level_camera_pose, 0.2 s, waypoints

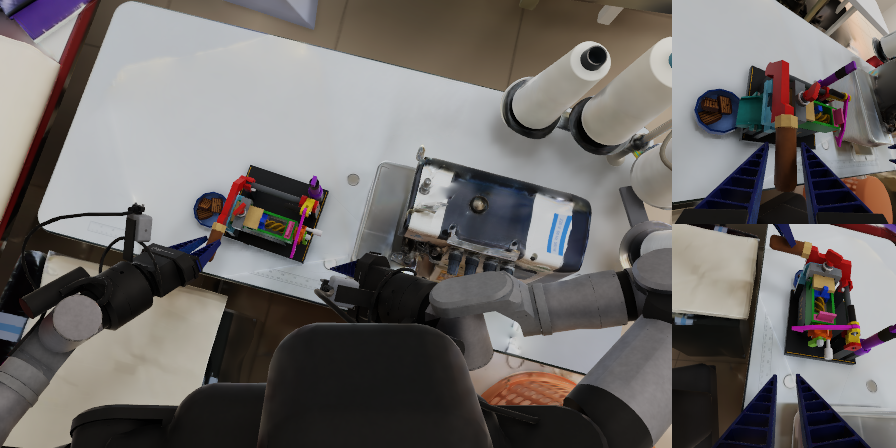R -5 1019 94, -68 67 28, 20 -20 96, 21. L -227 1029 158, 60 55 58, 78 -56 -27, 35. Camera 1159, 0 98 18, 100 0 0
R499755274432567528520480596021 L443757290560555558578444473035

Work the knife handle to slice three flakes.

R499755273432568529521480596022 L437751284560555558578443473036
